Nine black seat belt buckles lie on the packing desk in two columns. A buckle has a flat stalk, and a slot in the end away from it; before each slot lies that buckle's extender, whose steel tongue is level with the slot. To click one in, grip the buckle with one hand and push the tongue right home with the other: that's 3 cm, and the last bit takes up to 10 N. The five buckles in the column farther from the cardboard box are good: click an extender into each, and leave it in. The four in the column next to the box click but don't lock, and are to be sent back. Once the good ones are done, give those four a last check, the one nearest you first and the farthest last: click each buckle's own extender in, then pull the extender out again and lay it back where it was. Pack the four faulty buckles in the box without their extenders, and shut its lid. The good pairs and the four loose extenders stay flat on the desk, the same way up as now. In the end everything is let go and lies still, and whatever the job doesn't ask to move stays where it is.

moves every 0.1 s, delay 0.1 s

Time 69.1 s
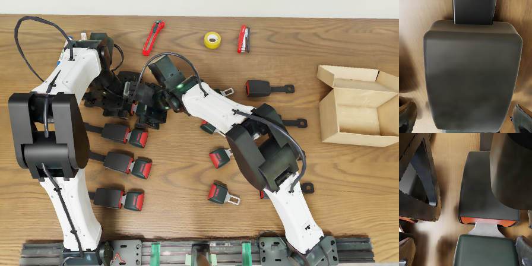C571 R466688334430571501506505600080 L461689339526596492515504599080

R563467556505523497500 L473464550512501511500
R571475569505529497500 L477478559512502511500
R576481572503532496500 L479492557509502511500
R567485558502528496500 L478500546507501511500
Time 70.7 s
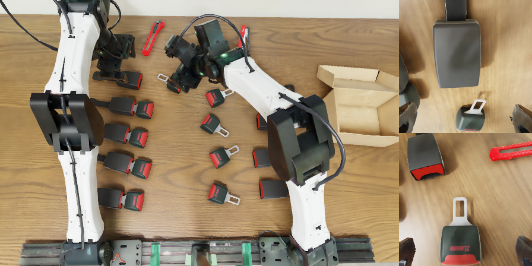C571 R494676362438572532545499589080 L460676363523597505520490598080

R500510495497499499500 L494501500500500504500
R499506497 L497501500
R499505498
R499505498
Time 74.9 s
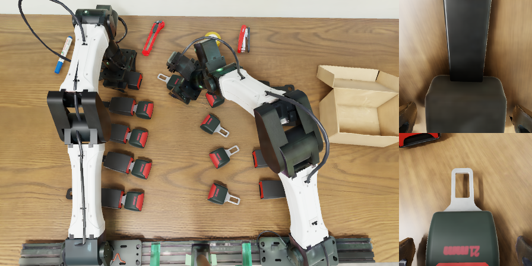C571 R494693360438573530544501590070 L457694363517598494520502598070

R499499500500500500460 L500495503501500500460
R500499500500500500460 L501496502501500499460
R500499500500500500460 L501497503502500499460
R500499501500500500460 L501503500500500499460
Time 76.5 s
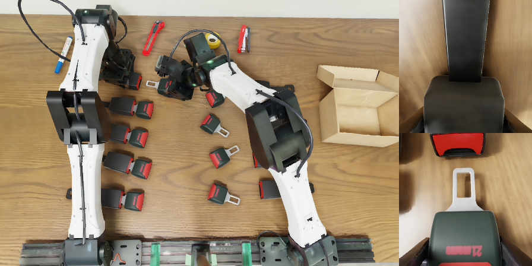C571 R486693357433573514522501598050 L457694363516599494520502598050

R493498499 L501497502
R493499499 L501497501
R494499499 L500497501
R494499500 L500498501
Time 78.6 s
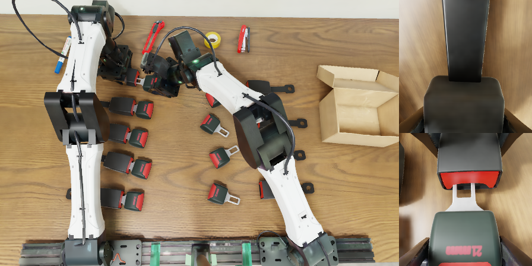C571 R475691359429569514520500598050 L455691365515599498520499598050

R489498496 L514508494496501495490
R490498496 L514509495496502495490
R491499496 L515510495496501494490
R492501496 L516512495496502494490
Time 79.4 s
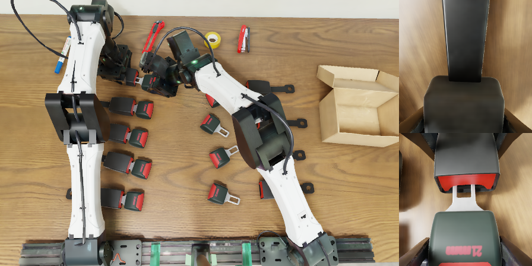C571 R474692359429569515521501598050 L455691365515599498519500598050

R493497495 L512506496498501496490
R493496495500497502490 L512504496498501497490
R493495496500497502490 L511502496498502497490
R493493495500497502490 L510499497
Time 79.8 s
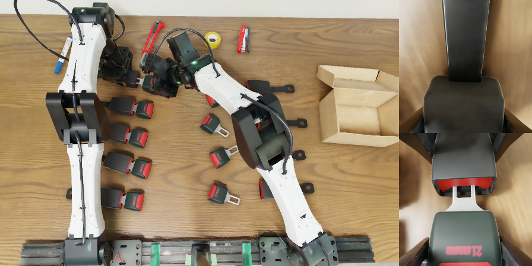C571 R474693359430569515522501598050 L455693364516599496519501598050

R493493496501497502490 L509499498
R494493496501497502490 L507499500
R494493497501498502490 L505498501
R495493497501498502490 L504498502
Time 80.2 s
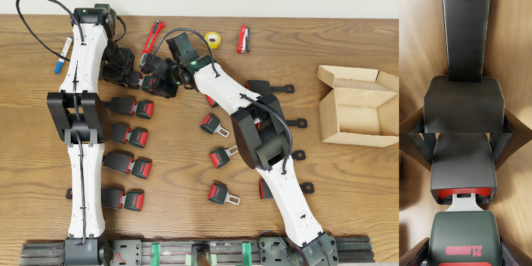C571 R473693359430569515522501598050 L457693363518598494520502598050

R495493497501498502490 L504498502
R495493497501498502490 L504498502
R495493497501498502490 L504498502
R495493497501498502490 L504498502
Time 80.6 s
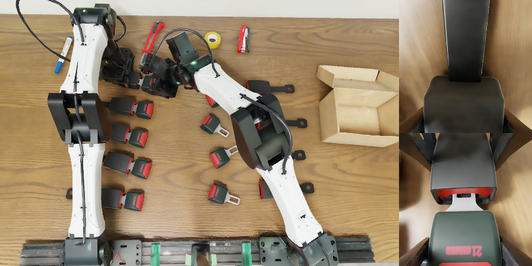C571 R473693359430569515522501598050 L457693363518598494520502598050

R495493497500498502490 L504498502
R495494497500498502490 L504498502
R495493497501498502490 L504498502
R495493497501498502490 L504498502
R495493497501498502490 L504498502
R495497498500498500490 L504498502
R496501499500499498490 L504498502
R495501499 L504498502
R495501499 L503498501
R496501499 L504497501
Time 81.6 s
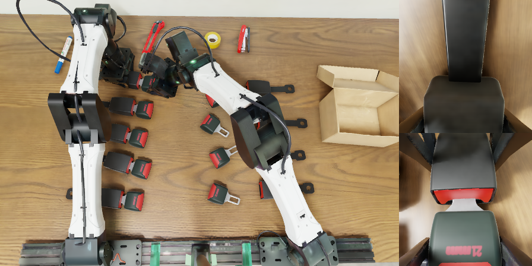C571 R473693359430570514522502598050 L457693363518598494520502598050

R496501499 L504498501
R496500499 L504497501
R496500499 L504497501
R496501499 L504497501
R496500498 L504497500
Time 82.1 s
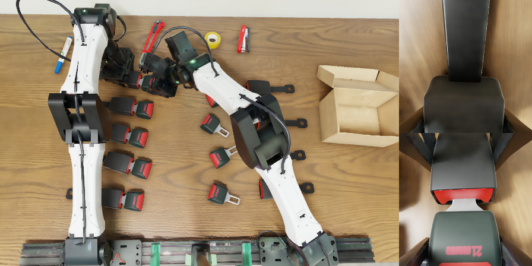C571 R473693359430570514522502598050 L457693364517598495520502598050

R496500498 L504497500
R496501498 L504497500
R496501498 L504497500
R496501498 L504497500
R496500498 L504497500
R501502500500500498490 L498499501501500501490
R506504503499502497490 L492500501502499504490
R505503503500502497490 L492500500501499504490
R504503502 L492499498500499504490
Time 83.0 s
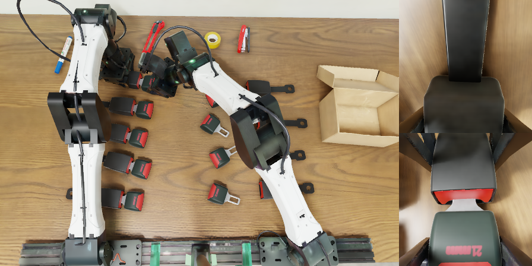C571 R473693359432571515522501597050 L457694364518598495520501598050

R504503502 L492499499500500504490
R504503502 L492499499500500504490
R504503502 L492498500500500504490
R504503502 L492499500501499504490
R504503502 L492499501501499504490
R504503502 L493499498500499504490
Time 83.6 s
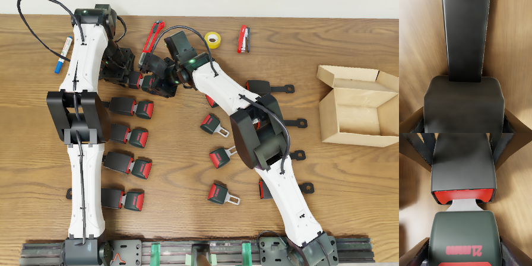C571 R473693359432572515523501597050 L457694364518598496520501598050

R504503502 L493499499500500504490
R504503502 L493499498499499503490
R504503502 L493499500
R503502502 L493499501
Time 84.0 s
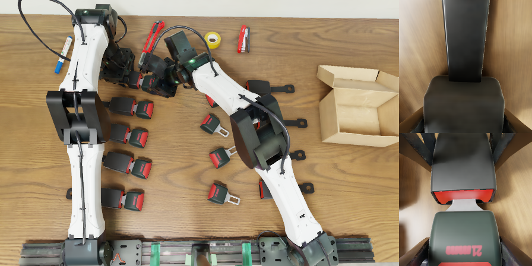C571 R473693359432572515523501597050 L457694364517599496520501598050

R503502502 L494499501
R503502502 L494499501
R504502503 L495499502
R504502503 L496499503
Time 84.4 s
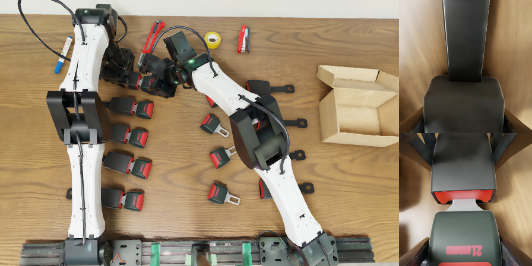C571 R473693359432572514522501598050 L456693363515599495520502598050

R505503503 L496499502
R505503502 L497500502
R505503502 L497500502
R504503502 L497500502
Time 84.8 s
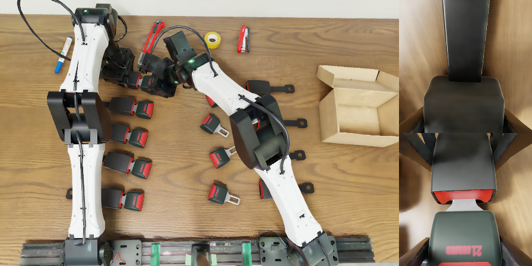C571 R473693359432571515522501598050 L456693363515599495520502598050

R504503502 L497500502
R504503501 L497500501
R503503501 L497500501
R503503500 L498500500
R502503500
R502503499
R501502499
R501502499
R501502499
R501502499
R501502499
R501502499
R501502499
R501502499
R501502499499500500527 L500500499500501500536
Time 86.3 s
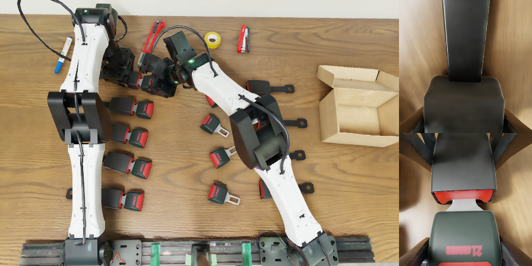C571 R473693359432572515522501597050 L456693364515599495520502598050

R500502499499500500527 L500500499500500500536
R500501499499500500522 L499500499500500501528
R498496500 L498499500
R499496500 L497498500
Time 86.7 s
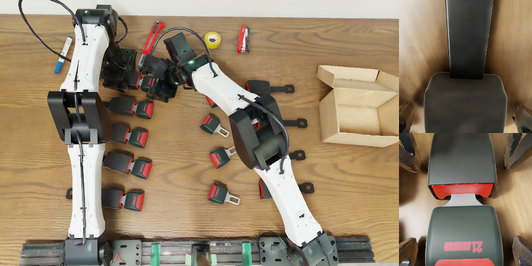C571 R474694359433573515523501597076 L457694363516599495520502598084

R499496500 L497498500
R499496500 L497498500
R498496500 L498498501
R501490501 L498499501
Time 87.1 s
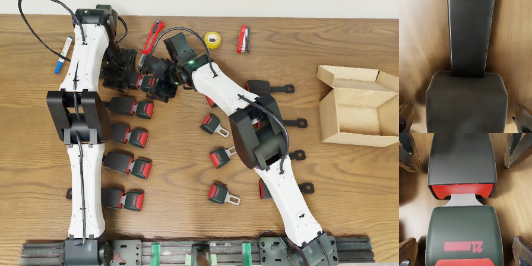C571 R474694359433573515523501597076 L457693363516599495520502598084

R503484502 L498500501
R509467501
R515450501502501501500
R532446492502513496500 L499492500502500500500
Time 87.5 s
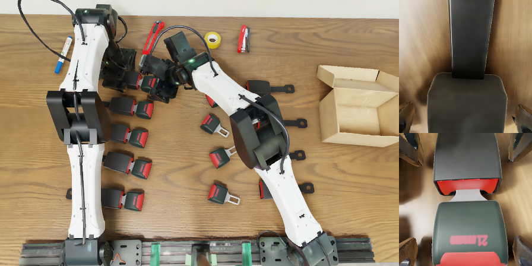C571 R475694357435575511523505597076 L456693363515599495520502598084

R545443486503524492500 L498483499503500499500
R554441481503534489500 L499465492505504500500
R556441483503540488500 L501451487508508500500
R557450481500543487500 L509458465507522505500
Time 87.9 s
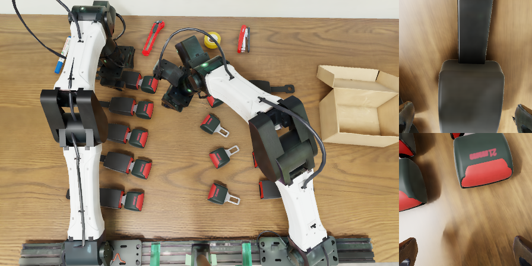C571 R491687347449584518543507590076 L456687362515599498521499598084

R559460479498545487500 L518471445504534509500
R556467474496546488500 L524486429501544513500
R553469473496546490500 L529494427501549515500
R548469473496547493500 L526498432504551515500
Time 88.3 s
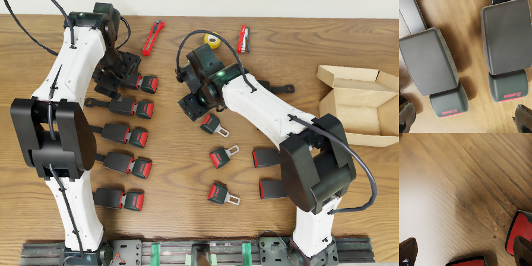C571 R511681336477594524578503563076 L462675345507600503549494587084

R545471473497547495500 L523498438506551514500
R541474471498548497500 L523500445508551513500
R539477470498548499500 L524502449508552512500
R536480469498549501500 L525505454509552511500
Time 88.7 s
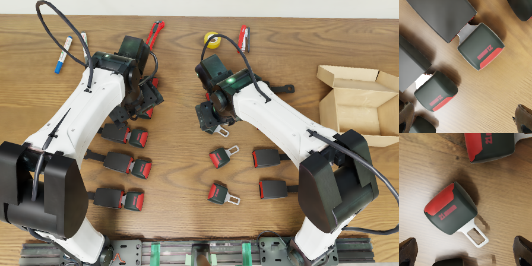C571 R526679323499599516597497523076 L472671325499599513586494551084

R534482469498549502500 L526507458509552510500
R532485469499550504500 L526509461510551508500
R532487469499551504500 L527510463510551506500
R532489467499551506500 L528511464509552504500
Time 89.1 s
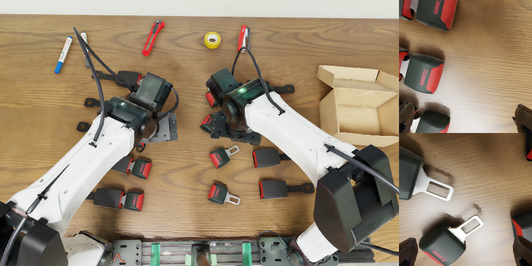C571 R537678310508600504597493477076 L482671312504596529600496501084

R529491466499550508500 L530512466509552503500
R528492465499550509500 L533514465508553500500
R527493465499550510500 L535515464507554499500
R526494464500549511500 L536515462506555496500
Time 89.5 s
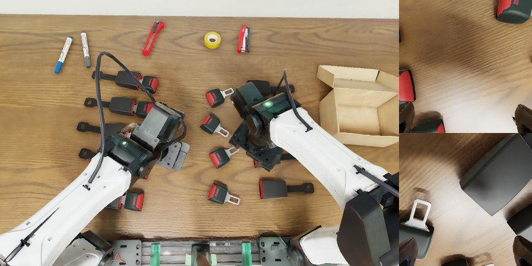C571 R548678297505600494574492433076 L492671303520590538588500453084

R525496464500549511500 L538514461505556495500
R524496465501547512500 L539514459504556493500
R523498466502546512500 L541513458504557491500
R517497474503537510500 L540512456502557489500
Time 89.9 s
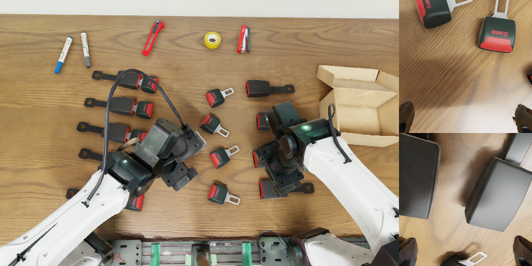C571 R558679283492599491533494406076 L503673295543585530554502416084

R511497482503528508500 L540512455500558488500
R504497493503517505500 L540514454498557487500
R501497498503509503500 L541511455497557485500
R499497501504504502500 L537503464498548485500
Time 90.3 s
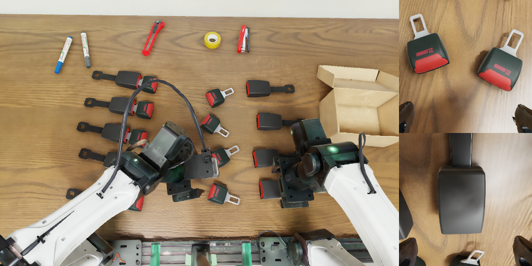C571 R562679277484599493506494400076 L513677284559580502505499400084

R500497502504503502500 L531497473498539485500
R501497502505502501500 L520496481499526489500
R501496502505502501500 L513497487498516491500
R500497502504501500500 L509498491498510494500
